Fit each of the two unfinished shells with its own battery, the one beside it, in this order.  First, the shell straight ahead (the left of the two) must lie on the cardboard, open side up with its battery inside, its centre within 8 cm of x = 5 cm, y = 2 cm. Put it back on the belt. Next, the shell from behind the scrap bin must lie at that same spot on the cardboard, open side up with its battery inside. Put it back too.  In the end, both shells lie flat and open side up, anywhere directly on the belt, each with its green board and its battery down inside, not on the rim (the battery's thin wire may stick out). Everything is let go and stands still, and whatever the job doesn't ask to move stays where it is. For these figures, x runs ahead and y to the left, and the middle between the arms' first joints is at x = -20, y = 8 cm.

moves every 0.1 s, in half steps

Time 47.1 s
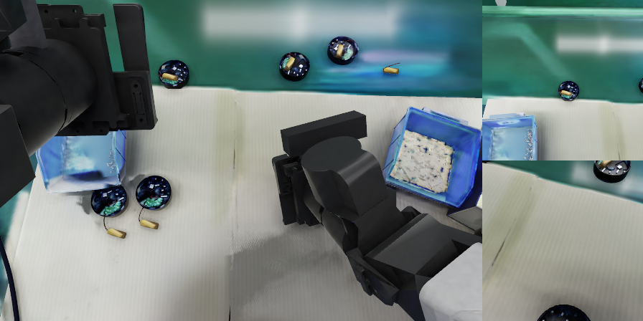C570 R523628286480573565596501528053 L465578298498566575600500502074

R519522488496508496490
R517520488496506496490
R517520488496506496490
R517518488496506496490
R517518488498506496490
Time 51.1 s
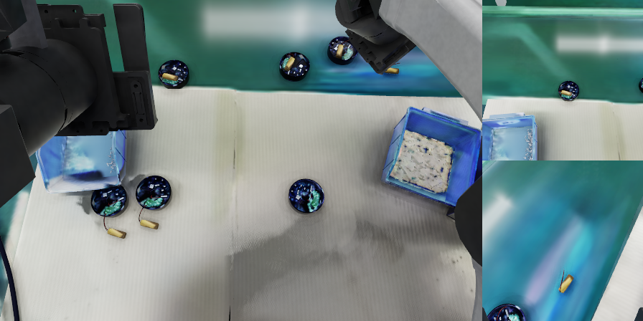C570 R558616339563569535547502412039 L465578298498566575600500502074

R504524498
R504524498
R502522498
R502518498
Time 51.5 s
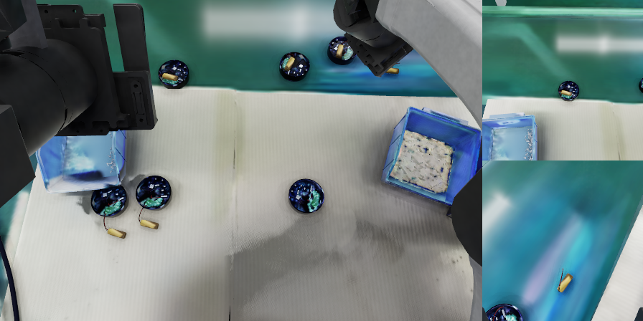C570 R559618339563569534547500412039 L465578298498566575600500502074

R502510500
hold
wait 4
R509498509
R519498516504500500500
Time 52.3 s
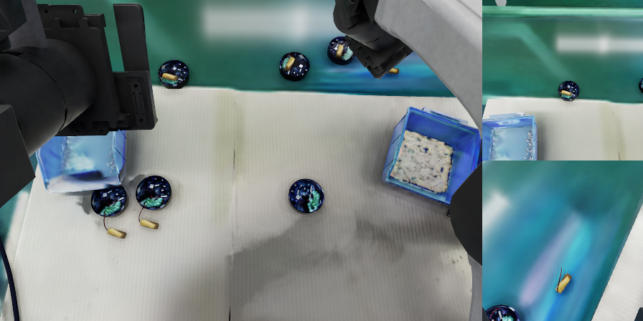C570 R559619339564569534547501411039 L465578298498566575600500502074

R537502530508498501500
R553508537508498501500
R560522526
R556534520496494500500
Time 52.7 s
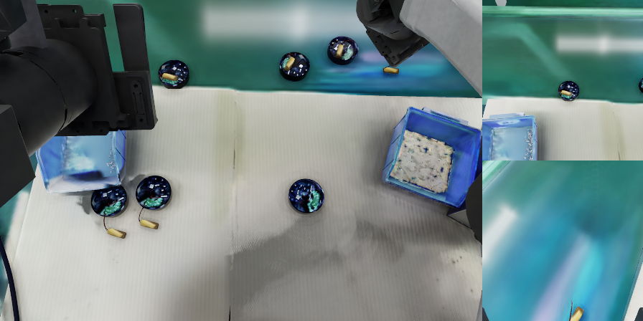C570 R569620347564566538544509411039 L465578298498566575600500502074

R534550505490492499500
R513562491482490500500
R495562487480490500500
R489554489484492502500
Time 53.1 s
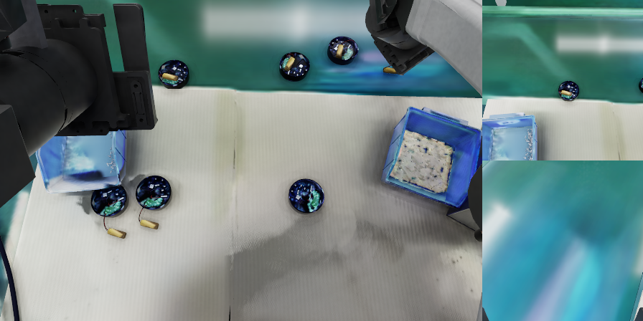C570 R574628347565567535544504410039 L465578298498566575600500502074

R487540491488492503500
R487528493490492503500
R486516495492494501500
R486512497494494501500
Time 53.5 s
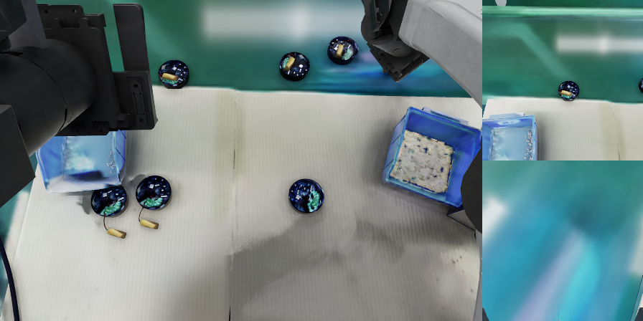C570 R574632346565568533545501411039 L465578298498566575600500502074

R488508499496494502500
R488502499496494504500
R488500499496494504500
R488500499498494502500
R490500499498494502500
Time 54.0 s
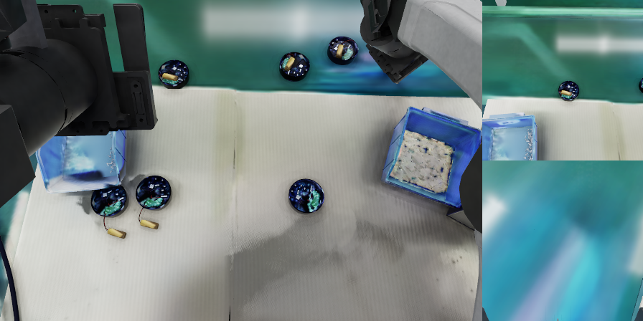C570 R573632346565569533545500411039 L465578298498566575600500502074

R494500499
R496500500
hold
hold
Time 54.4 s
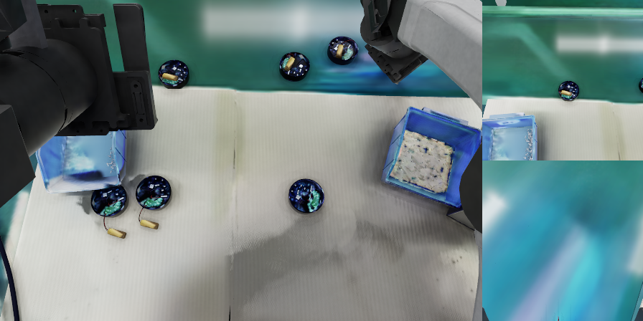C570 R573633346564569533547499412039 L465578298498566575600500502074

hold
R500498500500500500461
R500496500500500500461
R500496500502502500476
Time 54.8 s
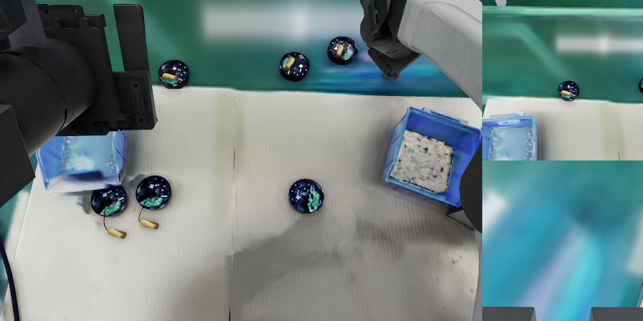C570 R573633346564570533547499412007 L465578298498566575600500502074

R500496500502502500493
R500496500502502500493
R500496500502502500493
hold
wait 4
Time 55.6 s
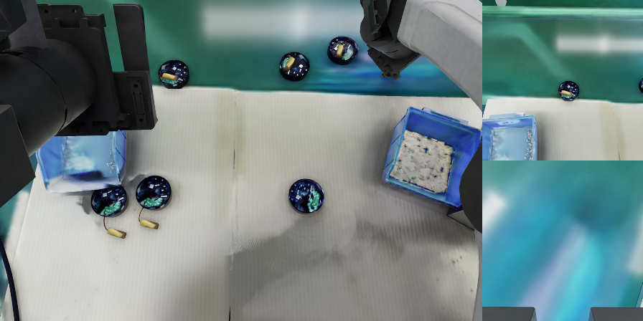C570 R573633346564570533547500411007 L465578298498566575600500502074

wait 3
R499468506506500501493
R499438510512500501493
R495404514520498502493
R490370517528496503493
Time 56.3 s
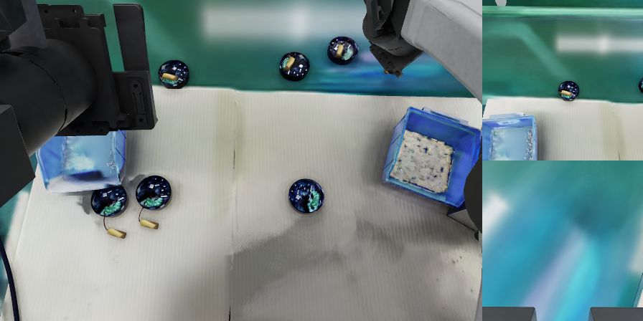C570 R573628346563569535546503411007 L465578298498566575600500502074

R464370502526486505493
R437388490522476504493
R400430458508460501493
R374466437498448500493
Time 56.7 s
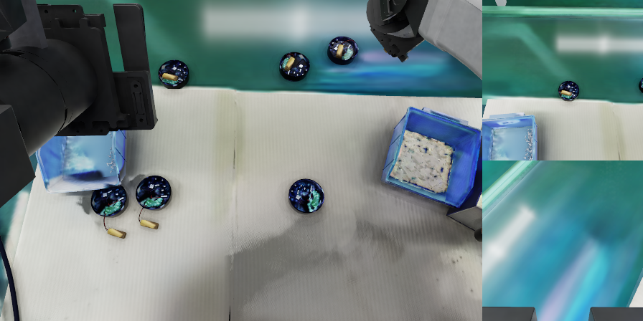C570 R563613343558565550556514418007 L465578298498566575600500502074

R362488408492436497493
R360492392492430497493
R372488369494426495493
R381484360500422496493
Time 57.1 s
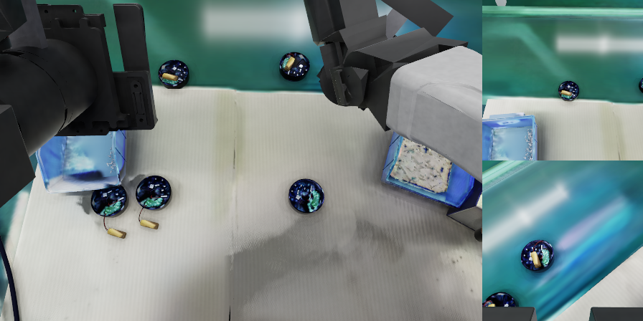C570 R540614323537565566581512442007 L465578298498566575600500502074

R402486354505422494493
R416492353505424492493
R439504365505430492493
R452510379507436493493
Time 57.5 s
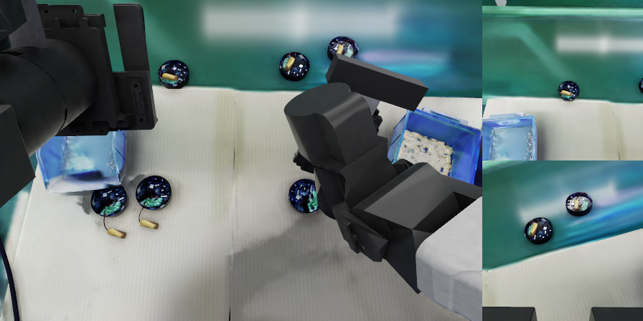C570 R527613299510561578596514477007 L465578298498566575600500502074

R469514406505448492493
R477516427503458492493
R488530459497472490493
R494546475489482485493
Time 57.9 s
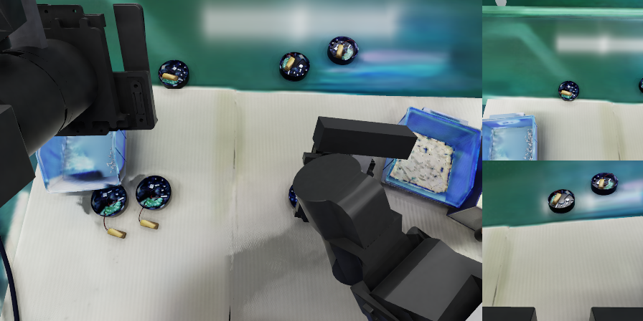C570 R524617287497561579599511495007 L465578298498566575600500502074

R497534490491490489493
R494524495495492491493
R494512499496492496493
R494510499498494496493
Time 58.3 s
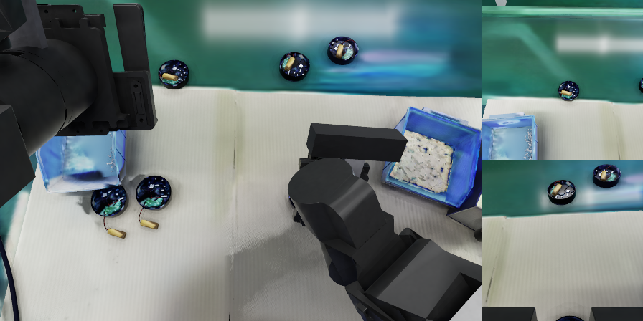C570 R525620286498563578600508496007 L465578298498566575600500502074

R494510499496494496493
R496510500496494496493
R496516498495494493493
R498520498495496493493
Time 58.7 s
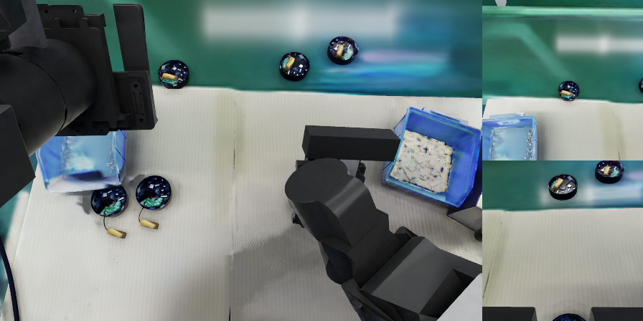C570 R525622286498565576600506498007 L465578298498566575600500502074

R500528496493498493493
R502532496491498493493
R500528496493500493493
R500524498494500495493
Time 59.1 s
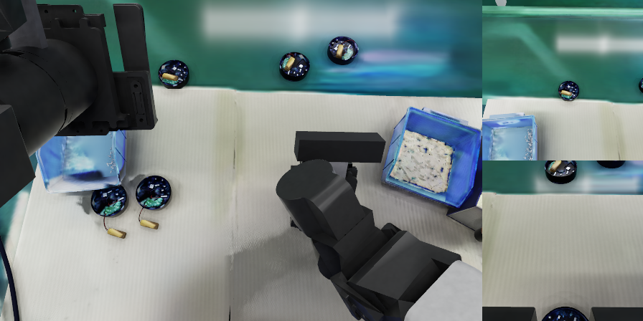C570 R525628284500569573600501499007 L465578298498566575600500502074

R500514500
R500508500498500498493
R500504500
hold
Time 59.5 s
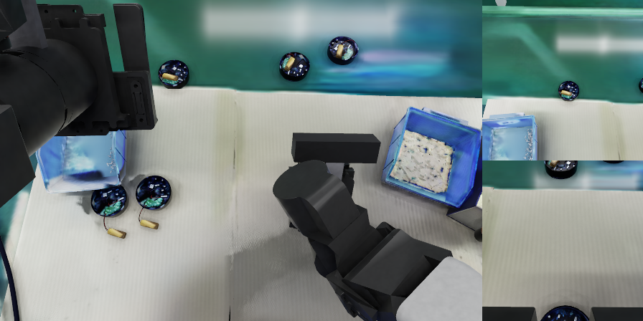C570 R525629284501569572600500499007 L465578298498566575600500502074

hold
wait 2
R500500500500500500514
R500498502500500500508
R500498502500500500507
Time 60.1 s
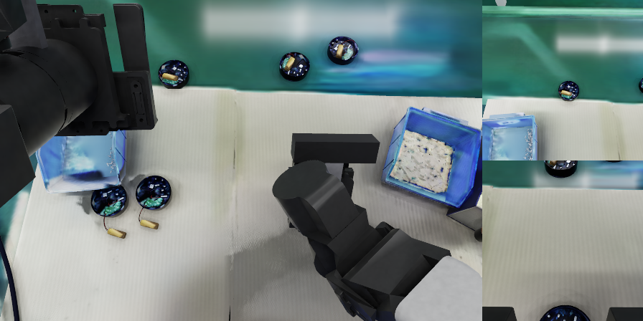C570 R525629284501569572600500499015 L465578298498566575600500502074

R500498502500500500494
hold
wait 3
R495476506505500507500
R491454511513500511500
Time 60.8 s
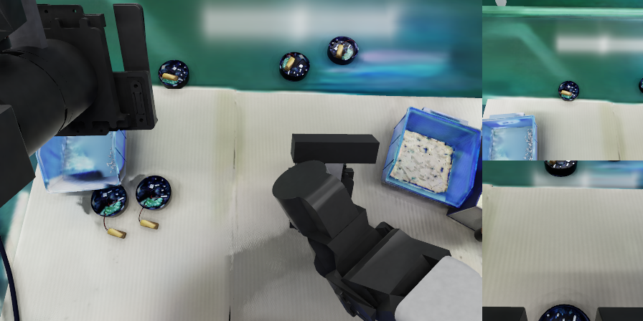C570 R525629284501570572600500499013 L465578298498566575600500502074

R486422515520500518500
R484394517526498523500
R490394499518490518500
R496400483511482511500
